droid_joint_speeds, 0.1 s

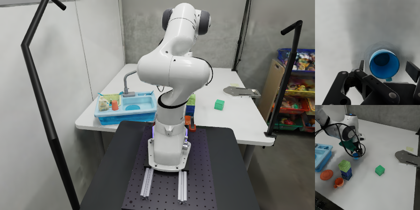R joints -8 53 2 -98 -4 150 6, 642 -59 41, -2 0 -100, 15 99 0, 84. Camera -662 -32 725, 86 11 -50, 13 -99 0

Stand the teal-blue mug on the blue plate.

[-0.01, 0.07, 0.00, 0.05, 0.00, 0.02, -0.01, 0.05]
